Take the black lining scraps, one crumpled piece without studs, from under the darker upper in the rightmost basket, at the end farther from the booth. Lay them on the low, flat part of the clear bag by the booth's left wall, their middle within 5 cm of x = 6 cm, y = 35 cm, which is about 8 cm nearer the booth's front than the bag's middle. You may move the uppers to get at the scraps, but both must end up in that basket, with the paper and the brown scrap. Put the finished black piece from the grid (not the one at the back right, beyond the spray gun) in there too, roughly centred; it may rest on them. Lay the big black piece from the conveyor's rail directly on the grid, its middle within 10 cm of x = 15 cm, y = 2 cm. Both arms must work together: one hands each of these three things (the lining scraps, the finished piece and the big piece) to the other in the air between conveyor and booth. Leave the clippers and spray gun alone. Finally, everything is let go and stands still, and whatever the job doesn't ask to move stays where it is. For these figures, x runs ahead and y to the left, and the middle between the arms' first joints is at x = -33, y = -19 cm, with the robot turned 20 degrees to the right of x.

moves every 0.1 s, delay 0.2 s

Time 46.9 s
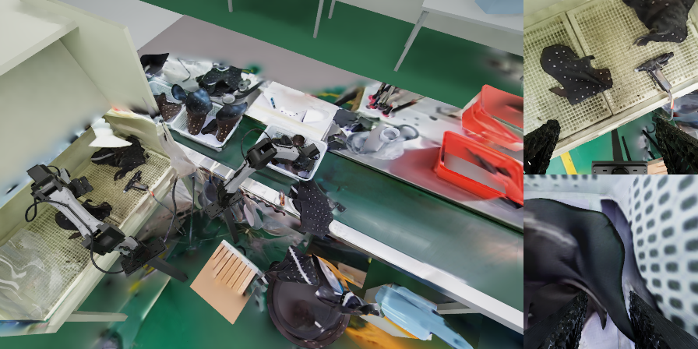C560 R568821449535589528582485444042 L304741365471588537579501561094

R501498500
R501498500
R502498500
R502498500
R502498500
R501498500
R501498500
R501499500
R501498500
R501498500
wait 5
R500497500504504503500
R499496501507508507500
R499495502510510510493
R498495503511511511493
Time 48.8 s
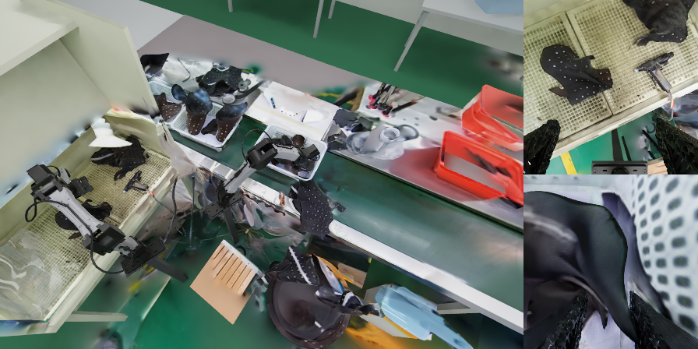C560 R568821449534590528581487443042 L304741365471588537579501561094

R494499503510511513495
R491504503510510514500
R490505504510510514491
R490506503510510514491
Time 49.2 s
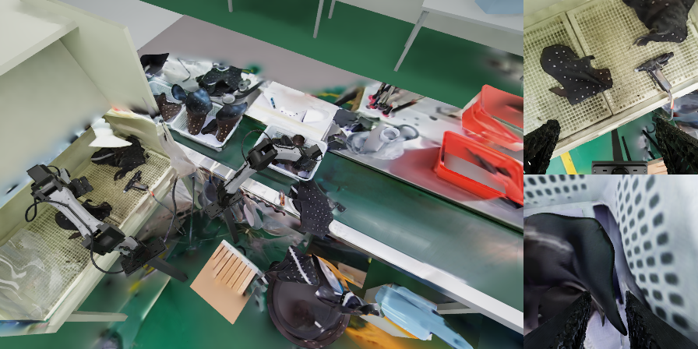C560 R570817449531589534576498435034 L304741365471588537579501561094

R490507503510510515495
R490506504510510515500
R491506504507507512490
R491507504505505510490
